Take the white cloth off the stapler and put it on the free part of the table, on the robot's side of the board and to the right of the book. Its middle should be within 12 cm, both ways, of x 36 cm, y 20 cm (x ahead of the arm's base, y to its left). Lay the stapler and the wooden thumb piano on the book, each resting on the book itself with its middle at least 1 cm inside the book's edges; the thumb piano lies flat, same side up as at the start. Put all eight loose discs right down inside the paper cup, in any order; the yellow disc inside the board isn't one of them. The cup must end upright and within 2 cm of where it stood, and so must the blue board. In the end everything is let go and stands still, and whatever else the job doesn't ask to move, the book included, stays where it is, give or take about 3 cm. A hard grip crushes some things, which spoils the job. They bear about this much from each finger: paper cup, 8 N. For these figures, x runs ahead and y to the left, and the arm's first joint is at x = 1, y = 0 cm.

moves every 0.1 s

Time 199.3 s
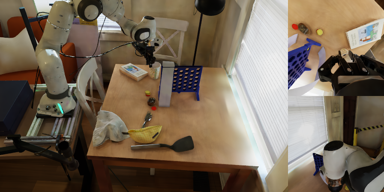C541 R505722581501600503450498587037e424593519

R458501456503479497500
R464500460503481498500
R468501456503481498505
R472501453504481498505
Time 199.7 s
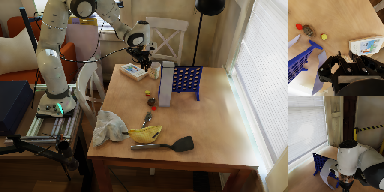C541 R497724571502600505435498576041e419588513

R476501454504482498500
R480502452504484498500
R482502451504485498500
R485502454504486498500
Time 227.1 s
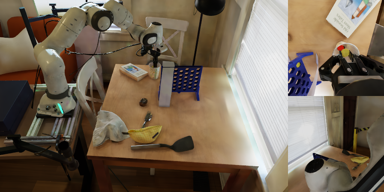C541 R517737596500600501505499600031e434614533

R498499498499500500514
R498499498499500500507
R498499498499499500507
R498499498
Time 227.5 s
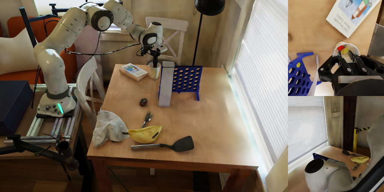C541 R517738596500600500505500600037e433614533

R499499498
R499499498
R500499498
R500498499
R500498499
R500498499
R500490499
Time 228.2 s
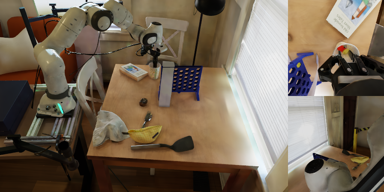C541 R517737595500600500505500600038e433613533

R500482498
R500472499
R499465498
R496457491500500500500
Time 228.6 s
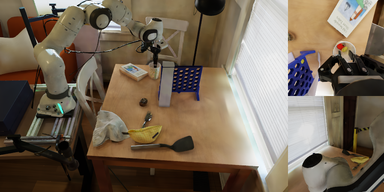C541 R517730596500600500505500600038e431610532

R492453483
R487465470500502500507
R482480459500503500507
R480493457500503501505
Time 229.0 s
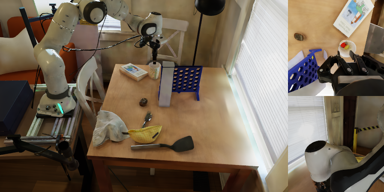C541 R516719590500600499506501600045e427602528

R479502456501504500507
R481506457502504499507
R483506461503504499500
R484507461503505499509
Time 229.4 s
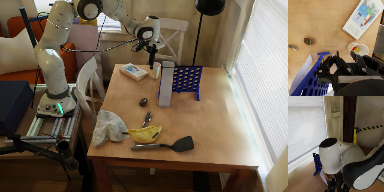C541 R510721574499600497512504599053e423595522

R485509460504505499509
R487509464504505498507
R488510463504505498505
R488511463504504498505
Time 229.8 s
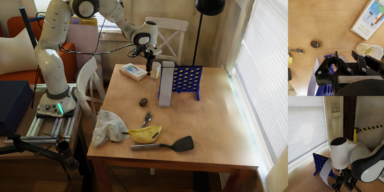C541 R506725562499600496517504598064e421591518

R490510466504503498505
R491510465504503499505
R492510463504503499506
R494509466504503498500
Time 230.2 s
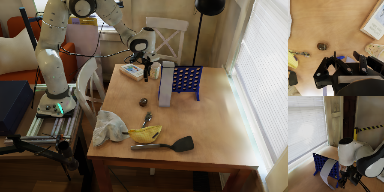C541 R502729549498600496521504598072e420589514

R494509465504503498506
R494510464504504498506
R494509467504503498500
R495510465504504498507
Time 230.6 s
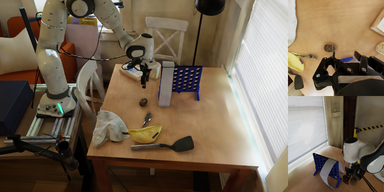C541 R499733537498600497525504597079e420587511

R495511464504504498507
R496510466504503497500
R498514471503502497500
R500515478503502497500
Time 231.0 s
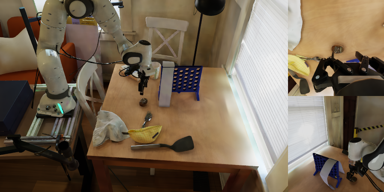C541 R496737526498600497529503596085e421587508

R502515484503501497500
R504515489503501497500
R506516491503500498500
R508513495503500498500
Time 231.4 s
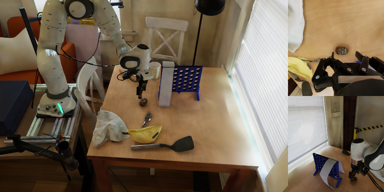C541 R493741521498600498530503595085e422587506

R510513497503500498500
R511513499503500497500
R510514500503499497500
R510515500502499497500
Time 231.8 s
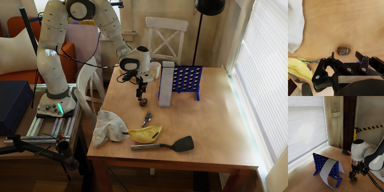C541 R493743519498600498531503595085e423589506

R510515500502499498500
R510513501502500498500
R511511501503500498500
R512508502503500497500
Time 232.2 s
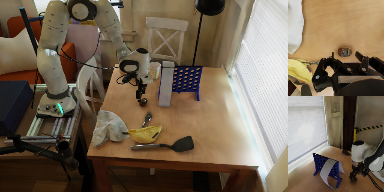C541 R493745519498600497531503595085e424590507

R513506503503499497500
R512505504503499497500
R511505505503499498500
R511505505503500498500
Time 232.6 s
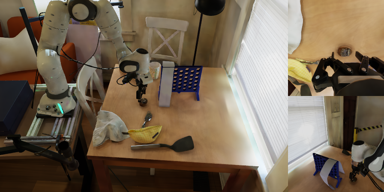C541 R493745519499600499530502595085e425590506

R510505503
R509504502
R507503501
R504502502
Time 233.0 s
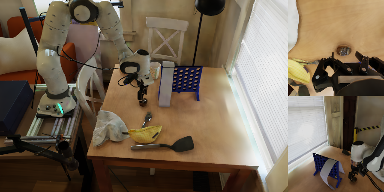C541 R496747519500600500530500595085e426591506

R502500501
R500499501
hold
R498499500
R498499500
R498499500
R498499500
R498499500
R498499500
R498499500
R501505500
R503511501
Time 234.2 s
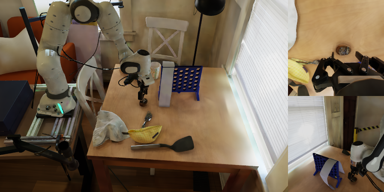C541 R496747520500600500530500595085e427592506

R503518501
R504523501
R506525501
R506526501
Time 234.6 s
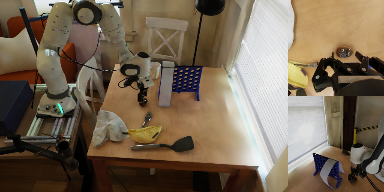C541 R495752520499600500531500595085e430594507

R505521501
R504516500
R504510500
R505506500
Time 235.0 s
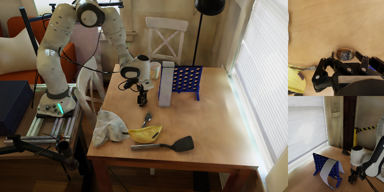C541 R495756520499600500531501595085e432597508

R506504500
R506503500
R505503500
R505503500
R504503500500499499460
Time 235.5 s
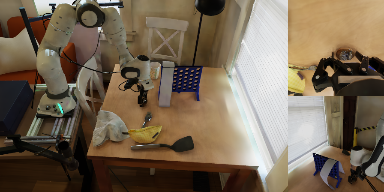C541 R496756520499600500531500595083e433597508

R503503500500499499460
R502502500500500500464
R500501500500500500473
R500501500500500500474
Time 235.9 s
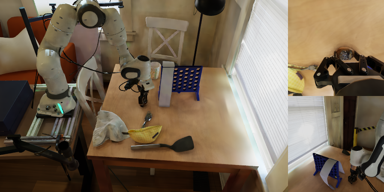C541 R497756520500600500530500595071e433597508

R500501500500500500474
R500501500500500500474
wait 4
R495491500
R491481500
R490465512500499500490
R488449525500498501490
R486449538499495502490
R483454545499493502490
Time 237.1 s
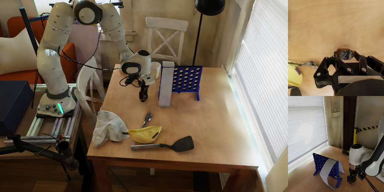C541 R497749527500600501526499597071e429594509

R482464544498493502490
R482474542498493503490
R484480541497492503490
R488482539497493502490
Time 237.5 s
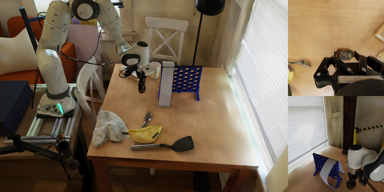C541 R494744542499600502516498599071e424591513

R491482541497493502490
R492482542496493502490
R492483541496492502490
R493485542496492502490
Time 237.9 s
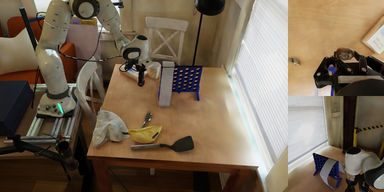C541 R491740556497600502507498600071e422591517

R494487542496493502490
R495489540496493502490
R496490541496493502490
R496491542496493501490
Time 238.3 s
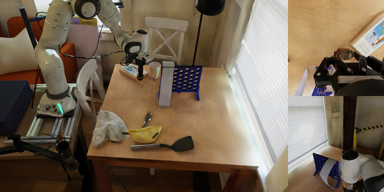C541 R490738570495600502497498600071e422593521

R497491541495493501490
R496491542495493501490
R497492543495492501490
R498492541495492501490
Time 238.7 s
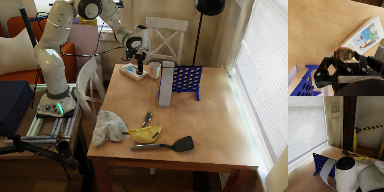C541 R488737582494600502489498599071e422595525

R498499541495492501490
R499506540495491501490
R500507528495493500490
R501518517495496500490
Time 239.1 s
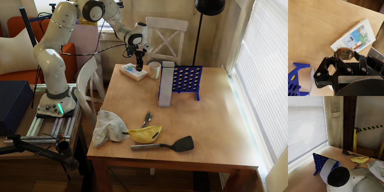C541 R486739597492600501480497598071e424601531

R503525508495498499490
R503526502495499499490
R504524500496499498490
R505519500497500498490
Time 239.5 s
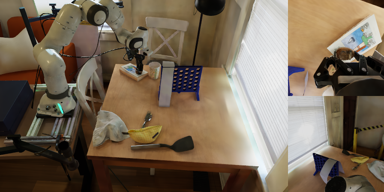C541 R486748598490600500479498598071e427606534

R505514499497500497490
R505506499497500497490
R505502499497500497490
R504502498497500497490
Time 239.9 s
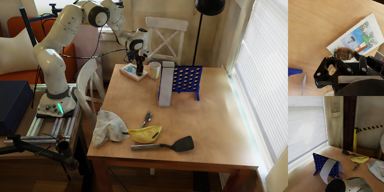C541 R486750598490600500479498598071e428608535

R504502498497500497490
R504502498497500497514
R504502498497500497514
R503502498497500497514
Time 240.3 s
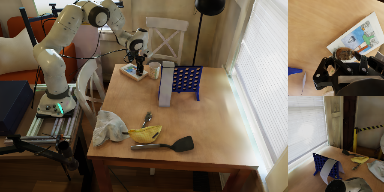C541 R487750598491600499478500597081e428609535

R502500498497501498508
R501497499
R501494500
R500494499
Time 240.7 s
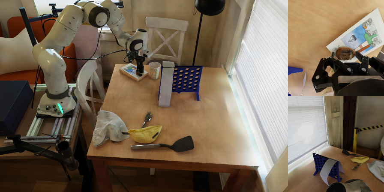C541 R488751598493600497479502598085e428610536

R499495498
R498496497
R497496497
R497496497
R498485498
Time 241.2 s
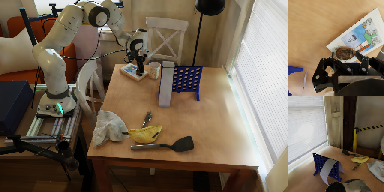C541 R488751598493600497479502598085e428609536

R499475498
R496462494
R491454488
R480451475
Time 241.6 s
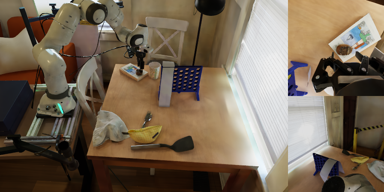C541 R488741598494600496479503598085e425604534

R470451464
R468459461
R469467463
R477479474
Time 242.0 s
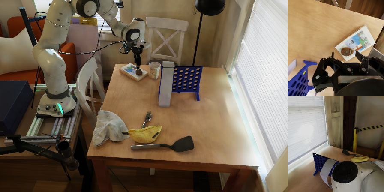C541 R482729589494600495479504598085e418593527

R484490484
R489497491
R493501495
R495501498503499501500
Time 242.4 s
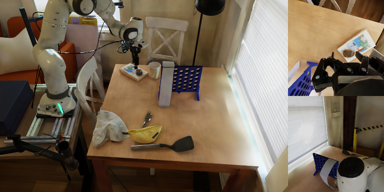C541 R480728586493600494479504598085e416590525

R497501499503499501500
R498500500503499500500
R498499502503499500500
R498499503
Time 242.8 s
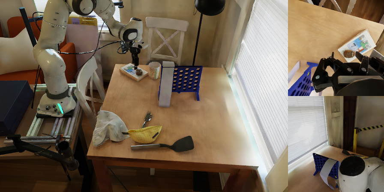C541 R479728586493600495479503598085e416590524

R498499503
R500499502
hold
hold
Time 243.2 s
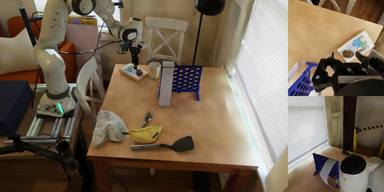C541 R479727586493600497479502598085e415589523

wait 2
R501501498e501501500
R504501492500499500500e501500497
R509501482500497500500e502498494
R514501469500496500500e502496489
R519500456500495499500e501494484
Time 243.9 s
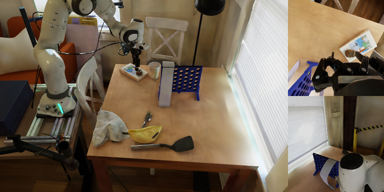C541 R482728581493600497476501597085e416589522

R521499443500493499500e500491479
R522498432500492499500e498489475
R520497423500490499500e496487472
R518496415501489499500e494486469
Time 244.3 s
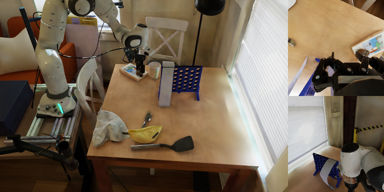C541 R489728561493600497468500595085e417587514

R513496409501488498500e491485468
R508496404501488498500e488485466
R500496401501487499500e485484466
R493496400500487499500e482484466
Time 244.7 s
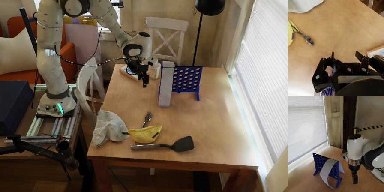C541 R493729531494600498457500590085e415583504

R487496400501486499500e479485467
R480496401501486498500e476485468
R473496404501485498500e473485470
R466496408501485498500e471486473
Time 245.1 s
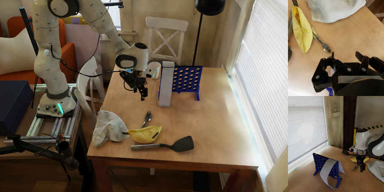C541 R488729500495600498445499583085e411580494

R460495414501485498500e468486476
R456495421501486498500e467487479
R454495429501486498500e466488482
R452495436501486497500e466489485
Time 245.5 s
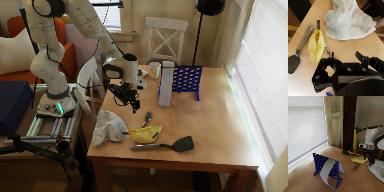C541 R475730475496600499434498575085e403577487

R452496444500487497500e466490488
R453496451500488497500e467491491
R455496458500488497500e469492494
R458495464500489497500e470493496
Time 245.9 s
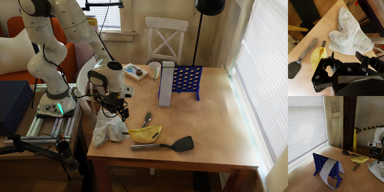C541 R460730460497600500426498567085e396574484

R463495470500490497500e472494498
R469495476500491497500e475495499
R475495482499493497500e479496501
R482495486499494498500e483497501
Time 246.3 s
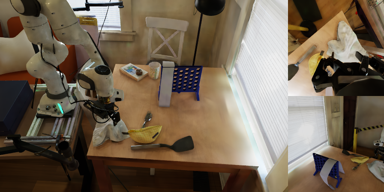C541 R449731453498600501421498561085e390573483

R489495490499496498500e487498502
R497494493499497498500e491498502
R501494495
R504495496
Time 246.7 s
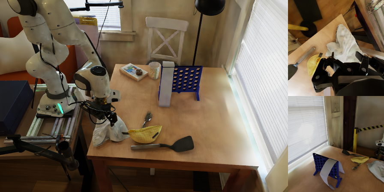C541 R446731452499600501419498559085e388573483

R505495496
R505496496
R504496496
R504496496
R503497497
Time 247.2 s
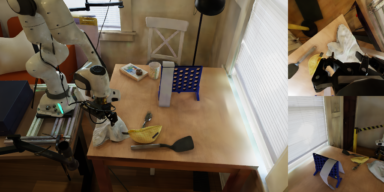C541 R447730451500600501419500559085e387573483

R502498498
hold
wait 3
R501509498
R503518498
